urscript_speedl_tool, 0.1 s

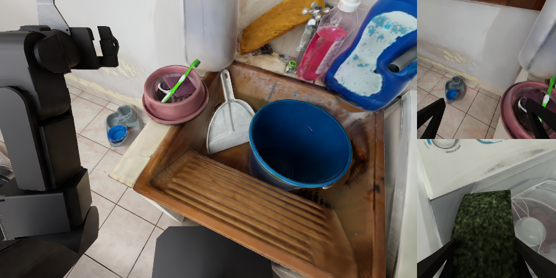R 603 408 90, 68 52 51, 57 7 -82, 65. L -247 243 368, 0 48 88, 100 1 0, 100. Base. Camera 742, 0 87 49, 100 0 0

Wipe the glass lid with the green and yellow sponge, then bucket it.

speedl(in_tool([-0.018, 0.015, 0.017, -0.04, -0.04, 0.00]), a=5) # right
rq_move(157) # right
speedl(in_tool([0.000, 0.000, 0.000, 0.00, 0.00, 0.00]), a=5) # left
rq_move(2) # left
set_base([0.000, 0.000, 0.00])
